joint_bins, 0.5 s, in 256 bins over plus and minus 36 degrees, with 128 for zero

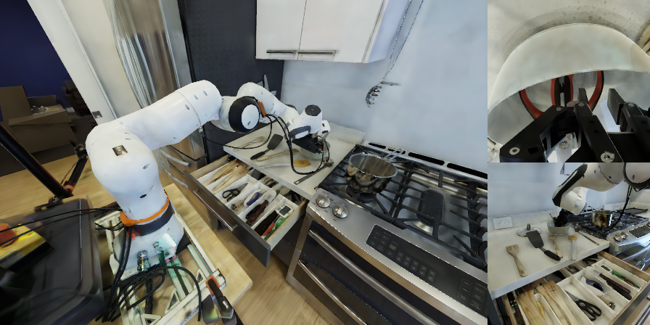R joints 3 73 -9 -52 41 153 -34, 901 -16 47, 54 17 -82, -11 99 13, 24. Camera 16 -440 567, 52 63 -58, 76 -64 -2

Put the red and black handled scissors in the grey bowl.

130 63 136 47 135 145 109 208
